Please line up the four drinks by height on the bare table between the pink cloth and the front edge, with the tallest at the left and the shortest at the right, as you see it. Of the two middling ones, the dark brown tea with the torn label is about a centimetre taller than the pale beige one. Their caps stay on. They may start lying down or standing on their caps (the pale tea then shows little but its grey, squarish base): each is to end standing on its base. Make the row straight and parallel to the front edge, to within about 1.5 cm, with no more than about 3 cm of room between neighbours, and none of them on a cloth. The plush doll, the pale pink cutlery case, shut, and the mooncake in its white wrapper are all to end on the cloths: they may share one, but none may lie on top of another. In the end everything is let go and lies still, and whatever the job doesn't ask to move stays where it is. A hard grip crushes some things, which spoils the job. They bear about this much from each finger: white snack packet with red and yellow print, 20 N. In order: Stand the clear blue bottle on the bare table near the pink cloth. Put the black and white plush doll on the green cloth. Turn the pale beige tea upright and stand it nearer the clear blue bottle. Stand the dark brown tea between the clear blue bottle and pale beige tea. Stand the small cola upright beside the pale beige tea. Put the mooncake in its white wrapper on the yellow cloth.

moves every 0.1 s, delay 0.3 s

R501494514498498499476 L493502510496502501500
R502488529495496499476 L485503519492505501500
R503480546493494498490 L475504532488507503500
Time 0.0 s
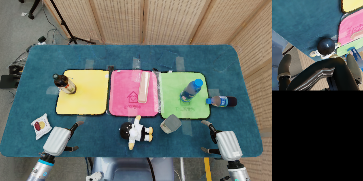C570 R576671263424561523495459591105e614597206 L437677261571570510522465591098e380602205

R503478553492493497500 L471507537485509504500
R504476558492492496500 L470505539486509506500
R504478559491492495500 L471506535487509506500
R506481561490491493500 L477506527489508505500
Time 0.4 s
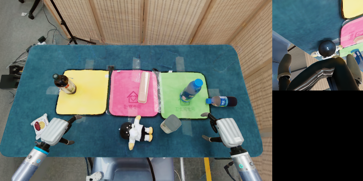C570 R576666276423563513489467594082e612587214 L431679270572570494528479594098e381593213

R506484562490491493500 L481506521492507506500
R507490560490491492500 L491504510496504504500
R507495558490491491500 L497502503
R505500547492492492500 L500501498
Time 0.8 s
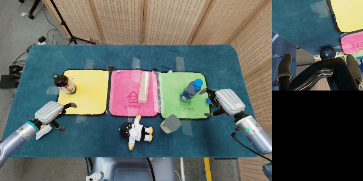C570 R576658299425566495478482596082e604572227 L421681283567570474539497592098e386583225

R504501537495493493500
R502503518497495496500
R500502507500497497500
R499502500
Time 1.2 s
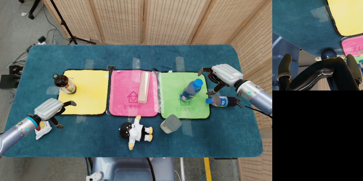C570 R578656321432569477467499594082e594572239 L419681285564571472541500591098e387583228

hold
hold
hold
hold
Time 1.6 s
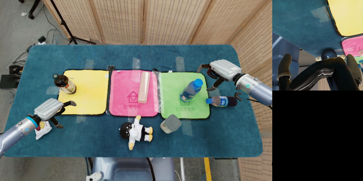C570 R578656322434571475464500593082e592575242 L419681284564571471541500591098e387582228

R499503500
R497507499
R495510498
R495512497
R496511497
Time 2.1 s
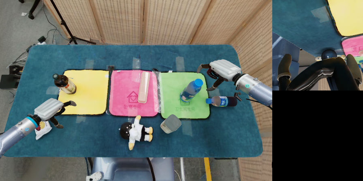C570 R578657323435572475464499593082e592575242 L419681284564571471541500591098e387582228

R495511497
R495511497
R495511497
R496511497
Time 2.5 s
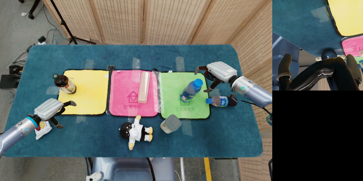C570 R577660322435572475464499593082e592577242 L419681284564571471541500591098e387582228

R497507498
R498504499499500501460
R499501499500500500460
R500501499500500500460
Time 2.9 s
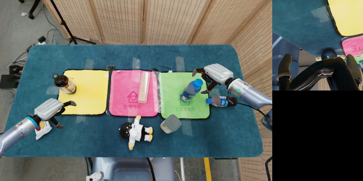C570 R575664321435571475464499593082e593578243 L419681284564571471541500591098e387582228

R500501499499500500464
R500501499500500500467
R500501499500500500467
R500501499500500501467
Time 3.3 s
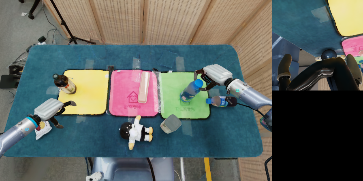C570 R575664321434571475464500593039e593579243 L419681284564571471541500591098e387582228

hold
hold
hold
hold
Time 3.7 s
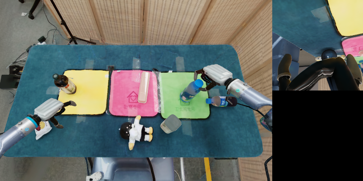C570 R575664321434571475464499593039e593579243 L419681284564571471541500591098e387582228

R497489499
R495479498
R480472495501497500490
R467468494502495500490
R449471487501492502490
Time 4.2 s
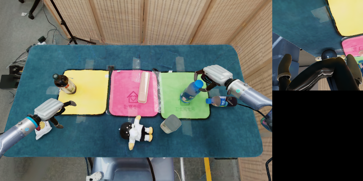C570 R574663319435571473464502593039e592575242 L419681284564571471541500591098e387582228

R441474484502491502490
R438476482502491502490
R438476481501491502490
R438477481501491502490
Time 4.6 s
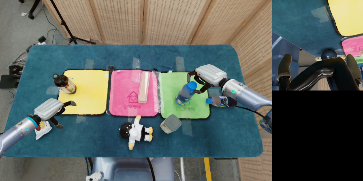C570 R558655313439572467454502589039e589564240 L419681284564571471541500591098e387582228

R437478481501491502490
R437479480501490502490
R437479479501490502490
R437480478501490502490
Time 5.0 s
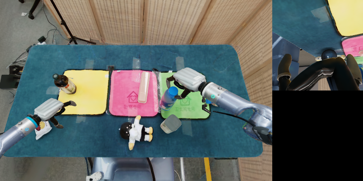C570 R534648304443572460443502582039e585555238 L419681284564571471541500591098e387582228

R437480477500489502490
R437482477500489502490
R436484476501488502490
R436487474500488502490
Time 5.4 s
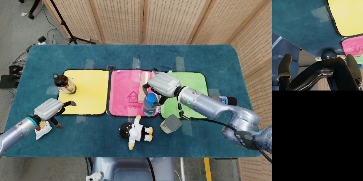C570 R511643294449571452432502573039e579551239 L419681284564571471541500591098e387582228

R436489472500487502490
R439496469500484502490
R440502467501482502490
R452513468501482502490
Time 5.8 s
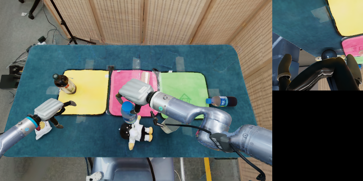C570 R487639283458571444421502561039e570550243 L419681284564571471541500591098e387582228

R461521467501483502490
R479529473500487501490
R491532478500489502490
R498530488500494502490
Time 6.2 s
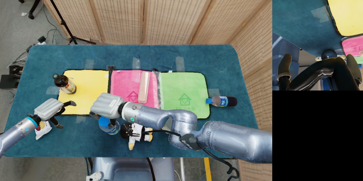C570 R469646269473572436408501540039e561556249 L419681284564571471541500591098e387582228

R499527494500497502490
R496518498
R496514500
R496509501
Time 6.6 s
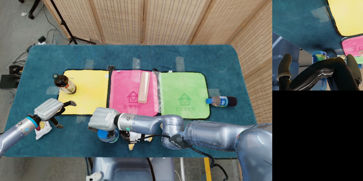C570 R469660263480572433404502530039e557566254 L419681284564571471541500591098e387582228

R496506502
R495500502
R497499502
R498499502
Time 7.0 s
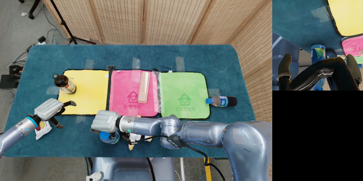C570 R468665262480571433404500529039e556572256 L419681284564571471541500591098e387582228

R498499502
R499499501
R499499501
R499499501
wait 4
R499499501500500500534
R499499501500500500534
R499499500500500500528
R501501499500500499507
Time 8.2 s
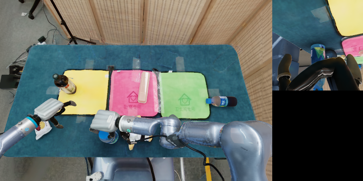C570 R468665263479571433404500530039e556573256 L419681284564571471541500591098e387582228

hold
hold
hold
hold
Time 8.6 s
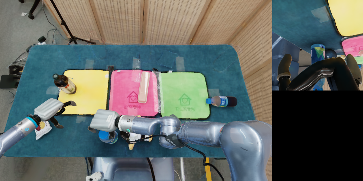C570 R467665263479571433404499530059e556572256 L419681284564571471541500591098e387582228

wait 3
R502487506
R504475511
R509472520504500499500
R514477524506501497500
R523496525508502494500
R528512523511503493500
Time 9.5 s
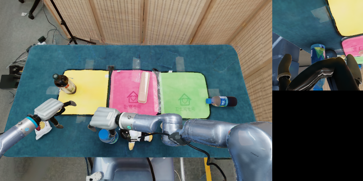C570 R469657266479571433405500530059e558567254 L419681284564571471541500591098e387582228

R535532521512505491500
R538543518511506490500
R538551514511507490500
R535552513511506490500
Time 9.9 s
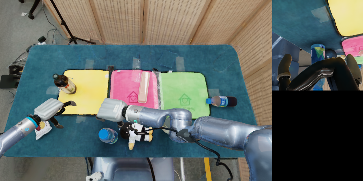C570 R478659275484582445405503532059e560564253 L419681284564571471541500591098e387582228

R531551511511506490500
R529551511512505490500
R523543507509504493500
R518534505506503495500
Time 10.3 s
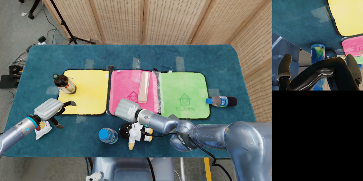C570 R496681284496594465410512542059e557573256 L419681284564571471541500591098e387582228

R509518503504501497500
R502507501
hold
hold
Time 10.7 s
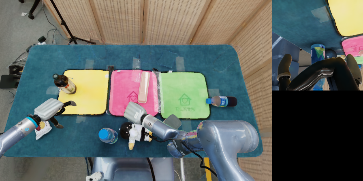C570 R504695287503597475413515547059e552583258 L419681284564571471541500591098e387582228

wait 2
R499504500
R500508500
R501510499
R501510499
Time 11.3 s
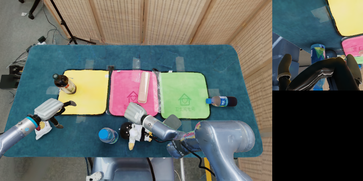C570 R503695287503597476413514546059e552585258 L419681284564571471541500591098e387582228

R500510499
R500511499
R500511498
R501511498
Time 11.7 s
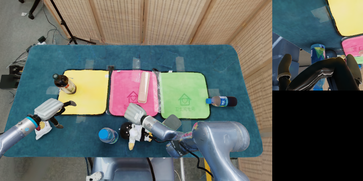C570 R503699287503597476413514547059e551589258 L419681284564571471541500591098e387582228

R501511499
R501511499
R501511499
R500511499
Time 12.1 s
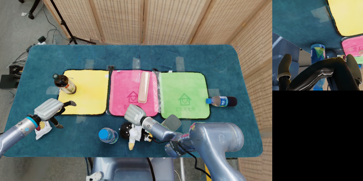C570 R503703287503597476413514547059e551593258 L419681284564571471541500591098e387582228

R500508499
R501505498499500500460
R501502499499500500460
R501501499500500500460
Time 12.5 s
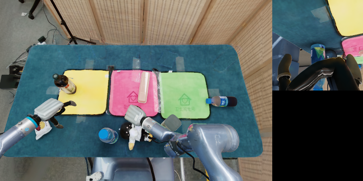C570 R503707287503597476413514547059e551596258 L419681284564571471541500591098e387582228

R501500499500500500480
R501501499500500500484
R501501499499500500486
R500501499500500500487
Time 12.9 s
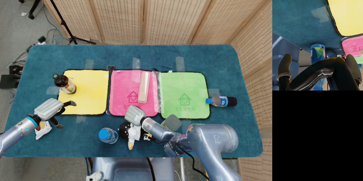C570 R503707287503597476413514547019e551597258 L419681284564571471541500591098e387582228

R500500500500500500488
hold
hold
hold
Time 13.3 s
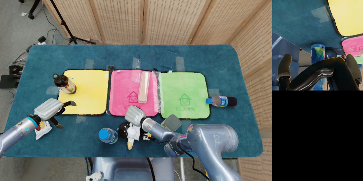C570 R503707286503597476413514546018e551597258 L419681284564571471541500591098e387582228

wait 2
R500489501
R500478501
R504468509501504500490
R509465514501507500490
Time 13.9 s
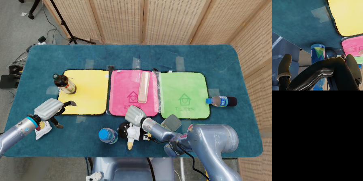C570 R504706286503597474413515546017e551594258 L419681284564571471541500591098e387582228

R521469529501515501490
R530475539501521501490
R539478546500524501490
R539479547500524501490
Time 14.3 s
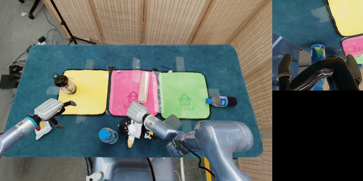C570 R508694291500597475418515556017e553584258 L419681284564571471541500591098e387582228

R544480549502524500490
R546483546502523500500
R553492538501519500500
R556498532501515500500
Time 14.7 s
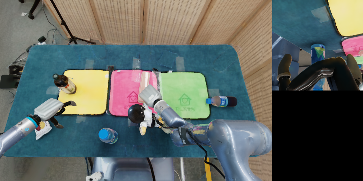C570 R524687310490597476442514580000e557578257 L419681284564571471541500591098e387582228

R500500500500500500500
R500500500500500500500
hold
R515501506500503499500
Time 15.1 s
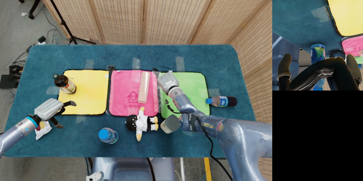C570 R540685320486597479458513590000e560577257 L419681284564571471541500591098e387582228

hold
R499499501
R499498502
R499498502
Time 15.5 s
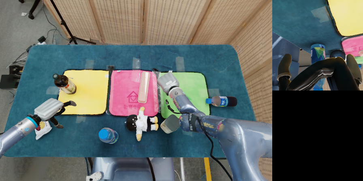C570 R540685320486597478458514590000e560577257 L419681284564571471541500591098e387582228

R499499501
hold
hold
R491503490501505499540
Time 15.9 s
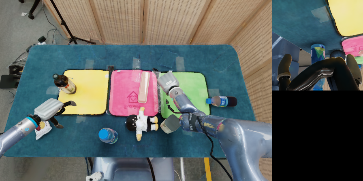C570 R540685320486597479458514590000e557577257 L419681284564571471541500591098e387582228

R483506479501509498540
R471512463500512498540
R469514456500515497540
R469515448500516496540
R472515445500516497539
R477515445500515497525
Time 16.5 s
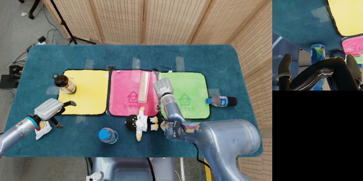C570 R533687312485597483473512595047e546578257 L419681284564571471541500591098e387582228

R480514447500514497511
R485511457500511497500
R488509466500508498500
R495505482500504499500
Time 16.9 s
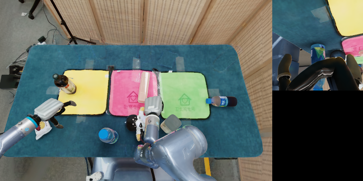C570 R523692291484598487496512599091e526585253 L419681284564571471541500591098e387582228

R499502493
hold
hold
hold
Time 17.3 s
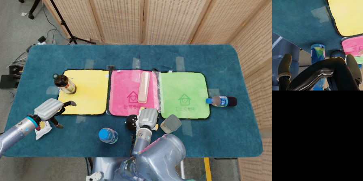C570 R519695280485598489506512599091e518591248 L419681284564571471541500591098e387582228

hold
R501504500
R501508500
R500511499
R500512498
R500512499
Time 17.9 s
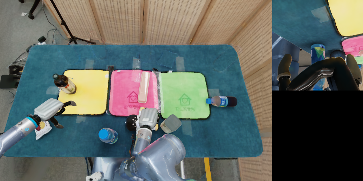C570 R519696280485598489506512599091e518592248 L419681284564571471541500591098e387582228

R500512499499501499500
R500511499
R500511498
R500512498
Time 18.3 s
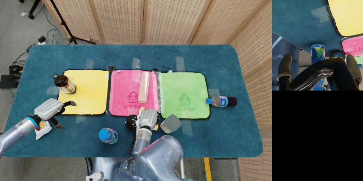C570 R519700280486598489506512599091e518596248 L419681284564571471541500591098e387582228

R500512499
R500511499
R501511499
R501510499
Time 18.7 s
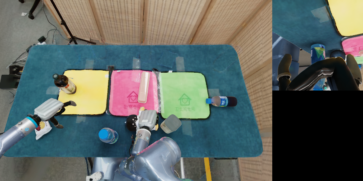C570 R519704279486598489507512599091e517600247 L419681284564571471541500591098e387582228

R500506499500499500460
R500503499500499500460
R500502499500500500460
R501501499499500499460
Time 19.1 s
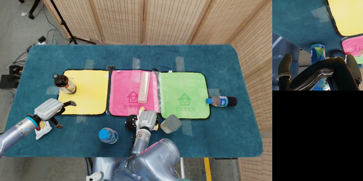C570 R519707279486598489507512599077e517602246 L419681284564571471541500591098e387582228

R501501499499500499460
R501501499499500500460
hold
hold
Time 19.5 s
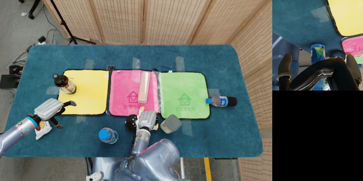C570 R519707279486598489506512599070e518603246 L419681284564571471541500591098e387582228

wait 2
R500491499
R500480499
R498467503
R498459505
R498457511502501500490
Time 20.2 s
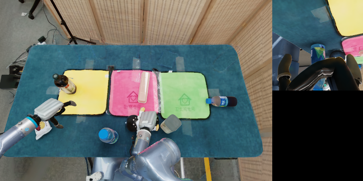C570 R519706278486598487507514599070e518600247 L419681284564571471541500591098e387582228

R498458517
R502464530502503501490
R507470539502504502490
R521481544502506502490
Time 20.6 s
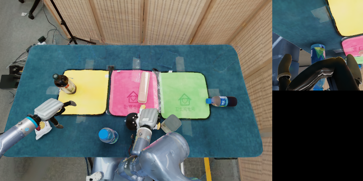C570 R519690281487598487507514599070e522587251 L419681284564571471541500591098e387582228

R532489544502505501490
R546500540501505501490
R552508537501504501490
R559514533501503500490
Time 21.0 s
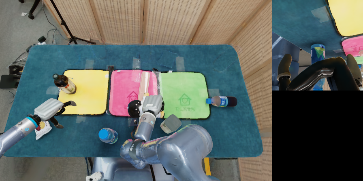C570 R527682296485598488512514598070e532580254 L419681284564571471541500591098e387582228

R559516531501502499490
R560517530501503499490
R560518529502503499490
R554518526
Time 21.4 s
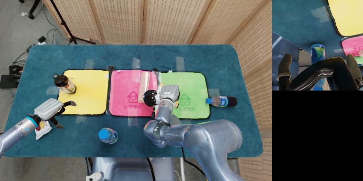C570 R548688309484598488516514598070e547583258 L419681284564571471541500591098e387582228

R549518522
R531522514500501500490
R520524509
R505522504
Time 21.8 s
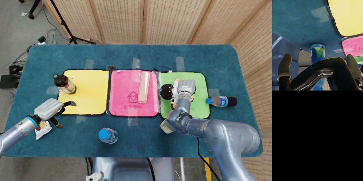C570 R569696319485598490518513597070e558590258 L419681284564571471541500591098e387582228

R502517502
R500512503
R501510502
R501504503
